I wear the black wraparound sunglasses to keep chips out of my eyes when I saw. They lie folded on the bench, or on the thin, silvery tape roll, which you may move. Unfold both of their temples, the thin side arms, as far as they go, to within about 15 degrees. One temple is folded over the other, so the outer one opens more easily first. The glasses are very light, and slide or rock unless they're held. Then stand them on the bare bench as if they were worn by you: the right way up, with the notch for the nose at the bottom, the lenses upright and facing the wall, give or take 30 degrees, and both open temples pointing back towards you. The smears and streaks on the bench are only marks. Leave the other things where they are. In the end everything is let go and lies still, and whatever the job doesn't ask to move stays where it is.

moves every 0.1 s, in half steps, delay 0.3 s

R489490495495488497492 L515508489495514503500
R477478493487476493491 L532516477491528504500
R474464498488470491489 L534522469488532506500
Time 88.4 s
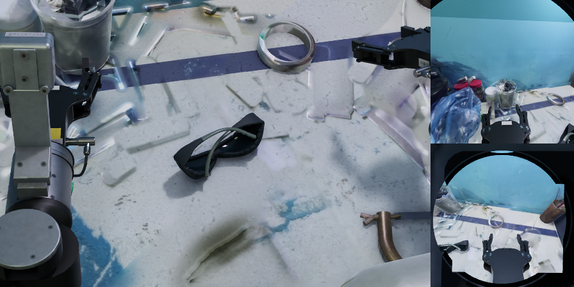C558 R574650387466561572591503541070e626640273 L472646362489527596599501511070e495637219

R480466499487468487493 L536524467488534507500
R479468493483464484490e636378640 L537526465486536507494
R483464494482462481493e610364638 L537524465486536507494
R487460501484464482490e578362625 L534522467488534509495
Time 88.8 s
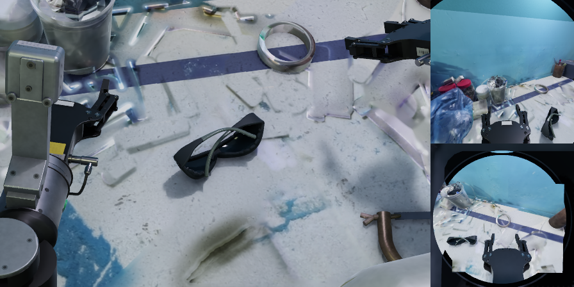C558 R567646384454567558582507557057e640631288 L481650357510534594599504488070e487633215

R493458513491470486493 L536524467488534507500
R480460506490470489490 L538526468486536507500
R477462501488470489493e504388579 L540528468486536507500
R479460503488470489490e493388574 L547530476488536507500
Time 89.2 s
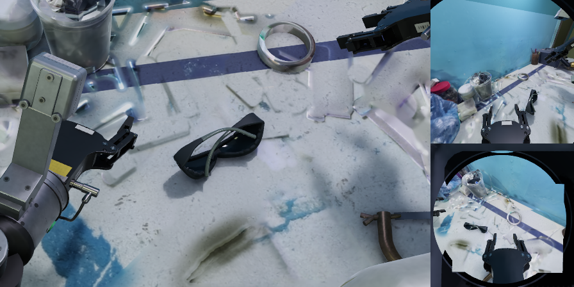C558 R562640381448578534564510576045e655609311 L489654350532543584592506462064e475629213

R482458508490472491494 L549534485490534506500
R489468512495484495500 L530522493493522504500
R486476507497488495494 L526518496495516503494
R486484499493484494495e482452527 L530520497495516503494
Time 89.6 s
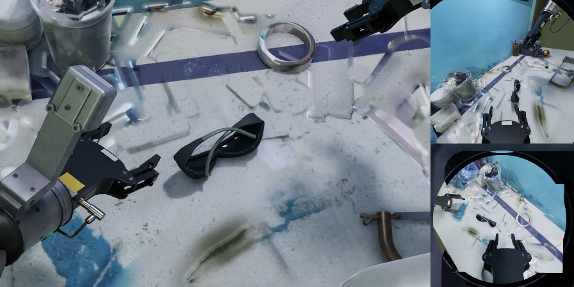C558 R556634379448584512546516587034e655590324 L499661344551552569579505439064e466625216

R485482501495486497500 L528520496495516503500
R491484504497490497500 L521514497495512503500
R492488500497492497500 L517512498497510503500
R494492501e494464509 L511508498498508501500
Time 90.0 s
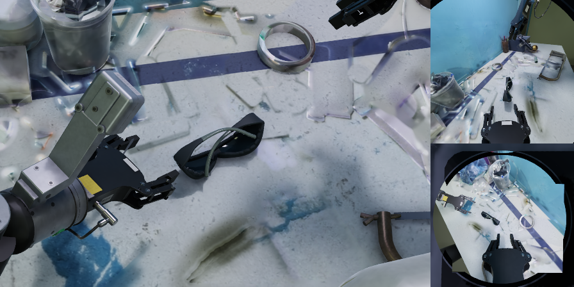C558 R554631379449586503538519591029e652581330 L505665343557555561571504430058e462625221

R494494501498496500500e496460507 L508506500498506501500
R501494504499494498500 L508508500498506501500
R497492503499494498500 L511510498498506501500
R494492501499494498500 L511510498498506501500
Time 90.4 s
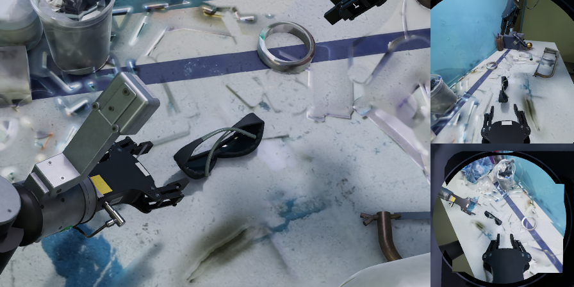C558 R552630378450587498533521592029e649576333 L508666342560557556567503426058e461625224

R494494501 L511506498498506501500
R496496501e495474505 L504504499
Re498478501
R503498505
